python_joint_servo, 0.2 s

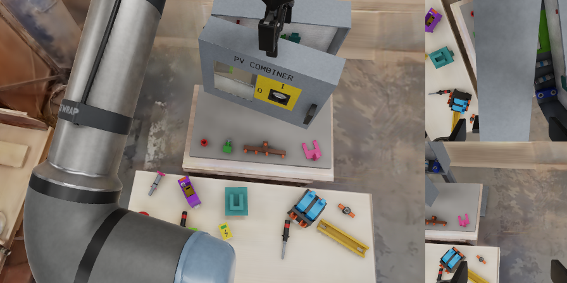R joints -73 -53 -112 -78 82 15, 368 -396 1329, 48 0 -88, 0 -100 1, 88. L joints -104 -127 -34 -110 80 -84, 657 -16 1274, -7 -16 -98, 94 -34 -1, 87. Camera 247 80 1769, 35 5 -94, 5 -100 -3
right.servo_j([-1.266, -0.917, -1.959, -1.357, 1.423, 0.260])
right.gripper.move(0.088)
left.servo_j([-1.815, -2.216, -0.600, -1.919, 1.397, -1.469])
left.gripper.move(0.087)

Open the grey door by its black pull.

left.servo_j([-1.817, -2.206, -0.636, -1.893, 1.397, -1.469])
